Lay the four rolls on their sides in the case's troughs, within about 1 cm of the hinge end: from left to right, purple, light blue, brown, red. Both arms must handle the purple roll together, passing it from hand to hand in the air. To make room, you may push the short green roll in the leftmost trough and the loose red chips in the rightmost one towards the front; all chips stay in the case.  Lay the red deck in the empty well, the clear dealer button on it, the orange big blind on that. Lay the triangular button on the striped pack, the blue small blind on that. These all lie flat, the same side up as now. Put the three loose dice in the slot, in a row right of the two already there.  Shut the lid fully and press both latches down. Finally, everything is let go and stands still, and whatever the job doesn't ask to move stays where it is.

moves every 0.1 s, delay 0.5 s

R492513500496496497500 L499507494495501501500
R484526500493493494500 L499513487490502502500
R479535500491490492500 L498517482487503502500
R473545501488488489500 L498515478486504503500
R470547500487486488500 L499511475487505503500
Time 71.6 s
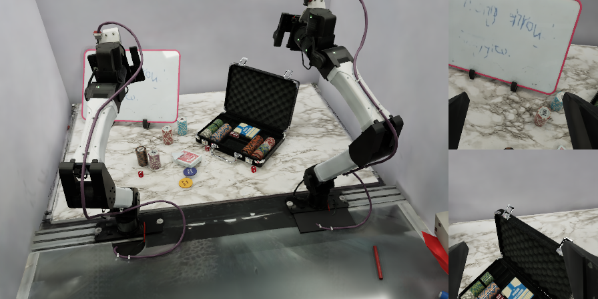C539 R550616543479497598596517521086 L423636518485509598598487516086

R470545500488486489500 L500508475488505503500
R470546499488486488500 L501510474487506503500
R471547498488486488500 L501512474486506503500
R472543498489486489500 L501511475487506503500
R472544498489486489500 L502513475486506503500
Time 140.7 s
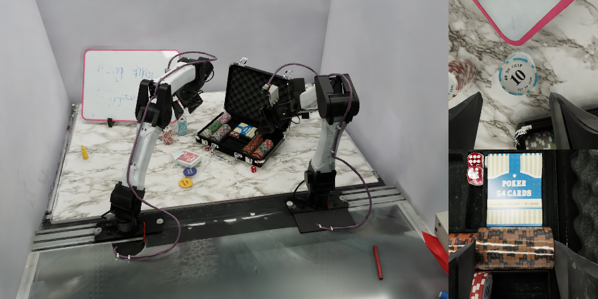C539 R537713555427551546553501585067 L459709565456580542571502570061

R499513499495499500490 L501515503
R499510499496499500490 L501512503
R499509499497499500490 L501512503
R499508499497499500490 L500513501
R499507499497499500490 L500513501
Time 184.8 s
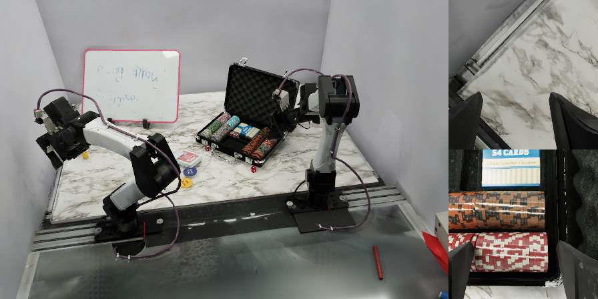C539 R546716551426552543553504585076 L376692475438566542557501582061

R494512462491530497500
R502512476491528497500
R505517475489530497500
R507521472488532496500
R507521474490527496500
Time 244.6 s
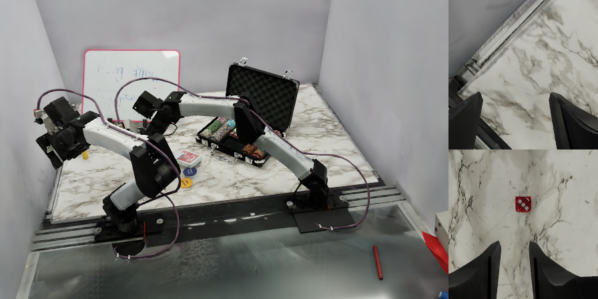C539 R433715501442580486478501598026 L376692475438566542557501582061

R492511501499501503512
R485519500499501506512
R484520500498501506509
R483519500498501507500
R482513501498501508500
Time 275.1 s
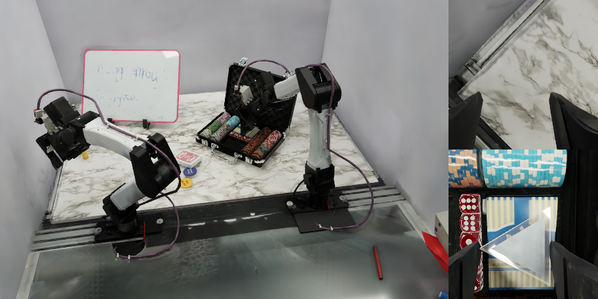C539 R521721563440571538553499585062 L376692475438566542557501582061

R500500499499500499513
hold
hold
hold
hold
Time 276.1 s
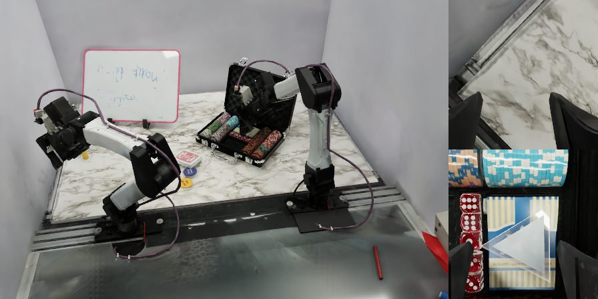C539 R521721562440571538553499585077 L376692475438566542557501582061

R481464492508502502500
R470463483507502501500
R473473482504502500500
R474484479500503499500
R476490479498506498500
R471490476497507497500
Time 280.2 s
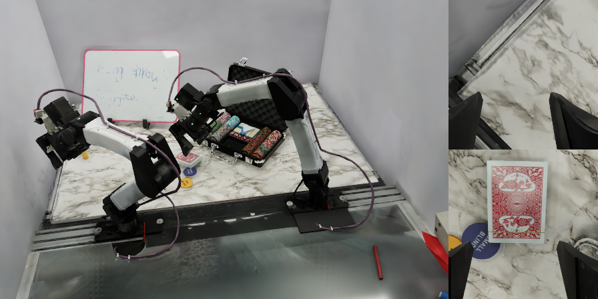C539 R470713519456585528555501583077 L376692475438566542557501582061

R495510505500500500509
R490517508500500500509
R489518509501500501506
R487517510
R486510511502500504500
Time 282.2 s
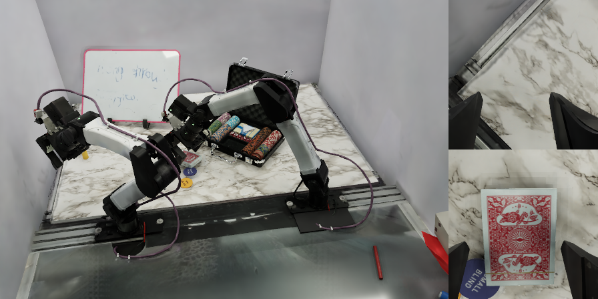C539 R465725522457585531557499582085 L376692475438566542557501582061

R501502502
R501501502
R501500501
R501500501
hold
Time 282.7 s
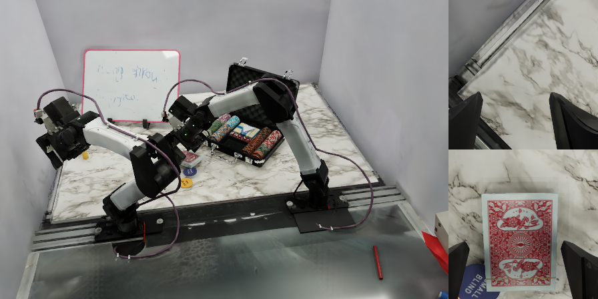C539 R464726522456584531557500582085 L376692475438566542557501582061

hold
hold
R500500500499500500460
R500500500499500500460
R500500499499500500460
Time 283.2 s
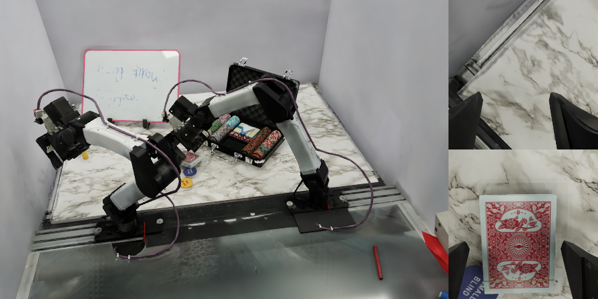C539 R464726522455584532557499582085 L376692475438566542557501582061

R500500498499500500460
R500500498499500500460
R500500498499500500460
hold
hold
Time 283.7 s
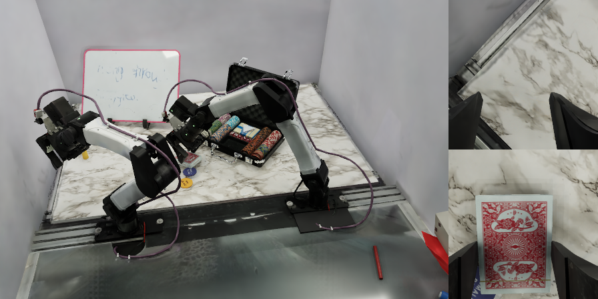C539 R464726523456584532557499582064 L376692475438566542557501582061

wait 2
R499494499
R499488499500500501490
R503479501
R507471503
R520462508501499502490
R531453514502499503490
R538451519504499505490
R541454521505498506490
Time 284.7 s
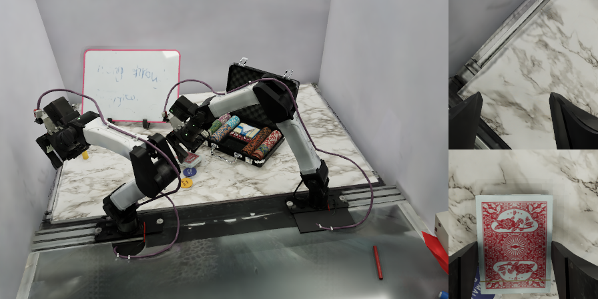C539 R464726523456584532557499582064 L376692475438566542557501582061

R540464518505497506490
R540474516505495506490
R538478517505495506490
R536478519506495508490
R532477522508495509490
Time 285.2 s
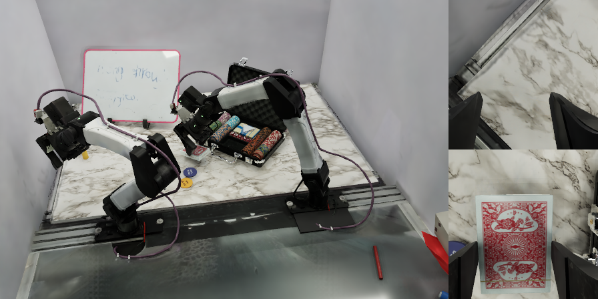C539 R474718527457584531558500581064 L376692475438566542557501582061

R532479522508494510490
R531481522509494509490
R529486522509495509490
R521489518509494508490
R513490514508494508490
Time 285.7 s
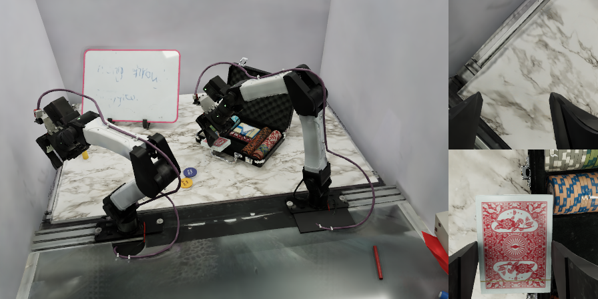C539 R492714533455584531558501581064 L376692475438566542557501582061

R505492511508494508490
R500494509508495507490
R497495508508495507490
R494490507507496507490
R494491507507497506490
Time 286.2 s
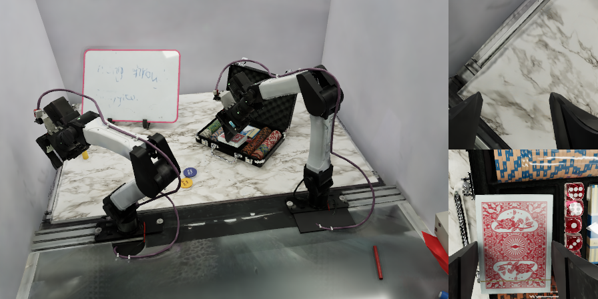C539 R507715540452582532558502582064 L376692475438566542557501582061

R495492506506498505490
R494495505506498505490
R494497505505498504490
R495499505505498504490
R495498504504498504490
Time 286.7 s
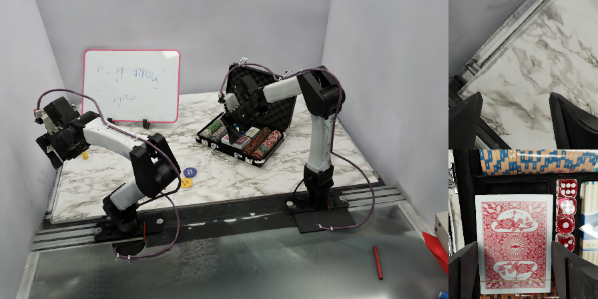C539 R510718541449580532555502583064 L376692475438566542557501582061

R495497504504498504490
R495495504504498503490
R496495504504498503490
R496495504504498503490
R496495504504498503490
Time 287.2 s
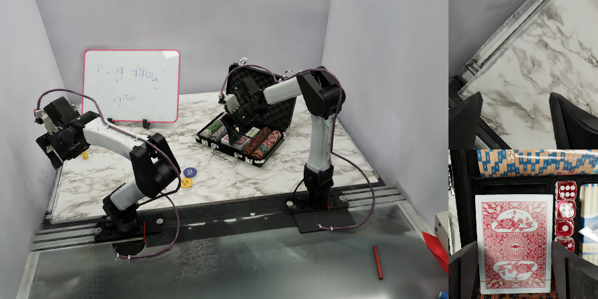C539 R510719542448578533555501583064 L376692475438566542557501582061

R496494504503499503490
R496494504503499503490
R497494503
R498496502
R500497500
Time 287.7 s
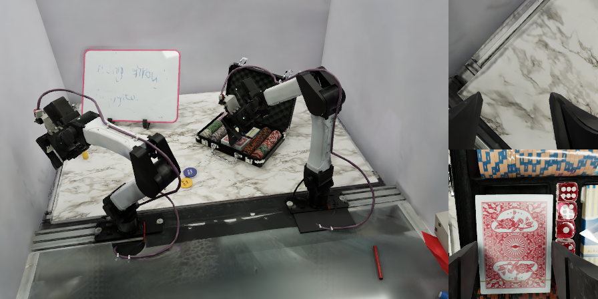C539 R510720542447578534554501584064 L376692475438566542557501582061

R500497500
R501498499
R501497500
R501498499
hold
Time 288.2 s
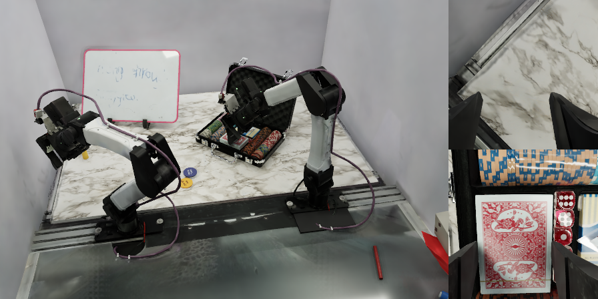C539 R508719543445576535553500585064 L376692475438566542557501582061

hold
hold
hold
hold
R500503499499500499490
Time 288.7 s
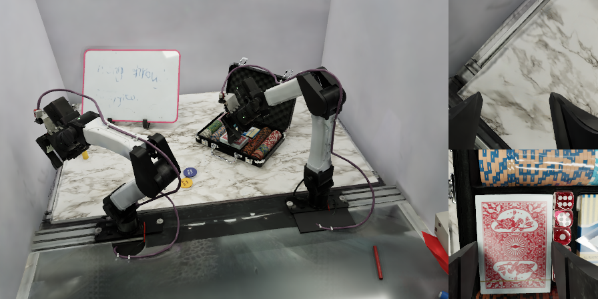C539 R508718543444575535553500585064 L376692475438566542557501582061

R500506499498500498490
R500508499497500498490
R500511499497500497490
R500513498496500497490
R500516498496500497490
R500514498496500497490
R500513498496500497490
R500510499497500497490
R500510499497500498490
R500509499497500498490
R500509499497500498490
R500508499497500498490
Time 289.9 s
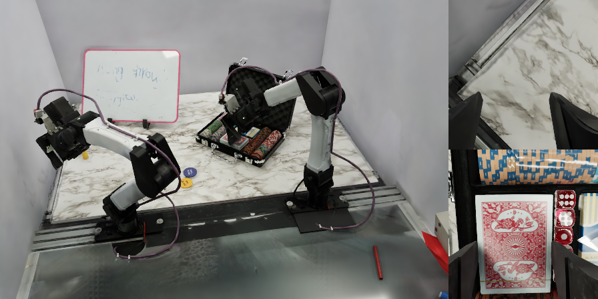C539 R509720543445576535553500585064 L376692475438566542557501582061

R499504499
hold
R499498501
R500498501
R500498501
hold
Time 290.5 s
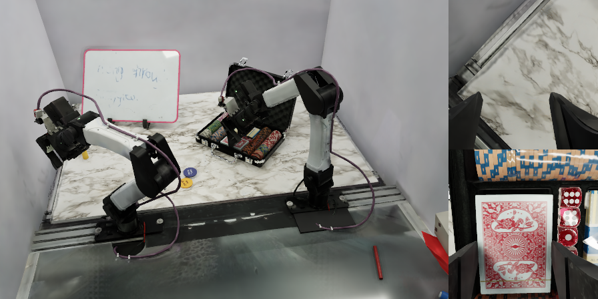C539 R509723542446578533553502585064 L376692475438566542557501582061

hold
R500499501501500500514
R500499501501500500510
R500499501501500500509
hold
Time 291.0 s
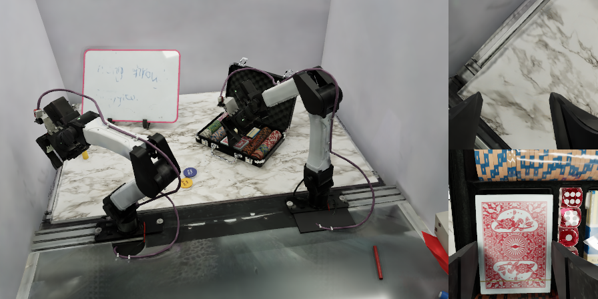C539 R509722542446578532553502585064 L376692475438566542557501582061

hold
hold
hold
hold
R500493502502501501500
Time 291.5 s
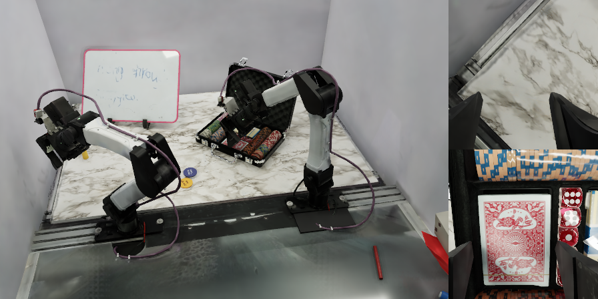C539 R509722542446578532553502585074 L376692475438566542557501582061

R499487503504501502500
R497478502506499504500
R495471501507497505500
R491469497507492506500
R487473491506487505500
R481483482504480503500
R477491474502475501500
R473496468500471500500
R472499466499469500500
R473502466498468499500
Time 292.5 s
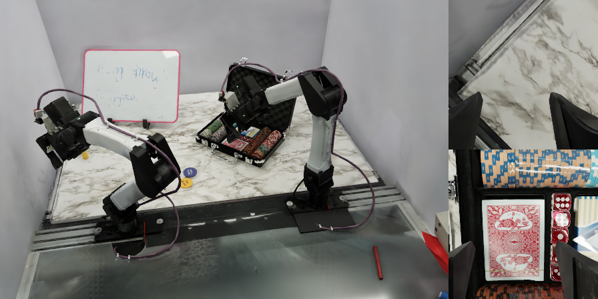C539 R508716543443574536552499585074 L376692475438566542557501582061

R475508465497468498500
R476510462497468497500
R476510461497467497500
R476508461497467498500
R477508462496467498500
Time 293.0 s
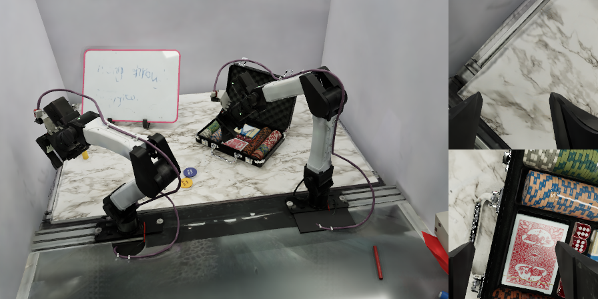C539 R500711538434571523529496596074 L376692475438566542557501582061

R479508461496468498500
R480509460495468497500
R481509458495467497500
R481508458495467497500
R484509459494469497500
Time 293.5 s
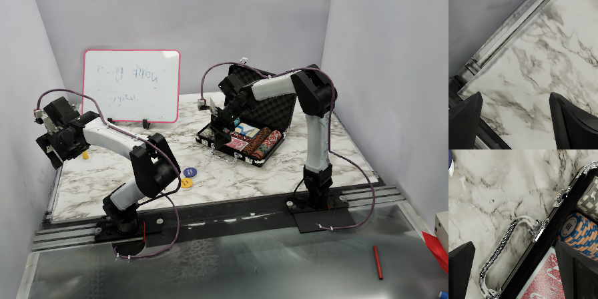C539 R490712529432573500494495600074 L376692475438566542557501582061

R488508461494472497500
R493508464494476497500
R499507471494483497500
R500506473493485497500
R499505475493487497500
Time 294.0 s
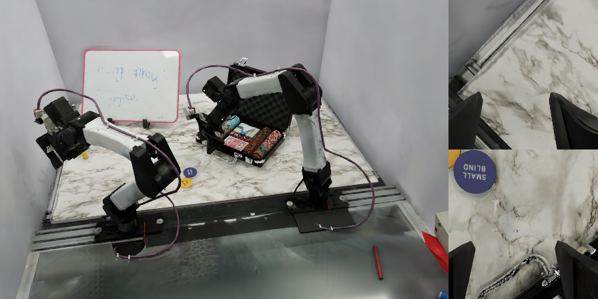C539 R480713520437575477461495592074 L376692475438566542557501582061

R497505476493487497500
R498506474493487497500
R499506474493487497500
R499506474493488497500
R500505476493489497500
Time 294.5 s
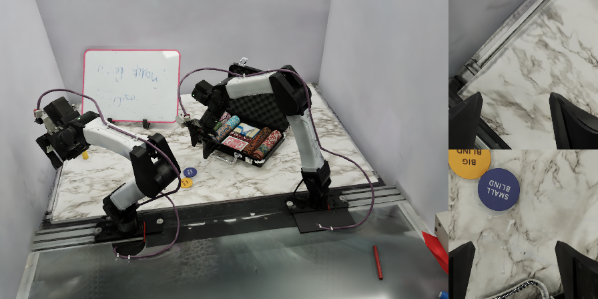C539 R476714514445576465442495581074 L376692475438566542557501582061

R502505478493492498500
R504505481493494498500
R505505482493496498500
R505505483493496498500
R505505483493496498500
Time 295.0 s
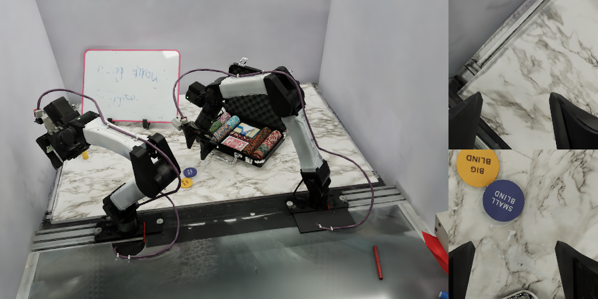C539 R473714511450576459433496574074 L376692475438566542557501582061

R505505484493497498500
R504505488495498498500
R504505492497499498500
R503504496
R503504499
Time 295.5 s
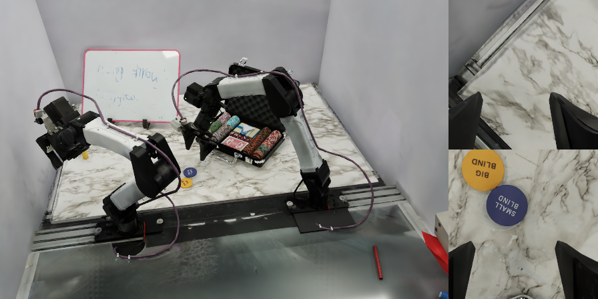C539 R473714510451576457431497572074 L376692475438566542557501582061

R502503500
R501502501
hold
hold
hold
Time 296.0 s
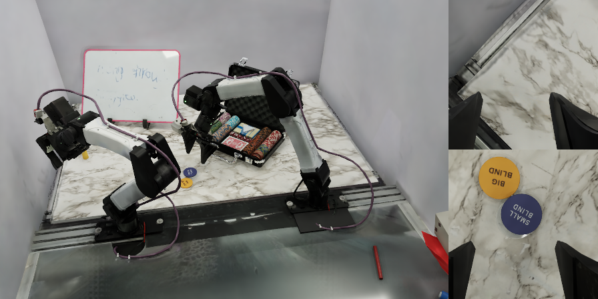C539 R474715506454574452429501570074 L376692475438566542557501582061

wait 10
R493509498
R487516496
R486518495
R487520493
R489517494
R491515496
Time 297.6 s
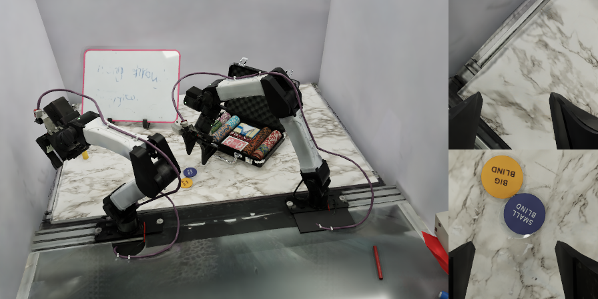C539 R474716506454574451429502570074 L376692475438566542557501582061

R494511497
R496511498
R497510498
R497512499
R498511498
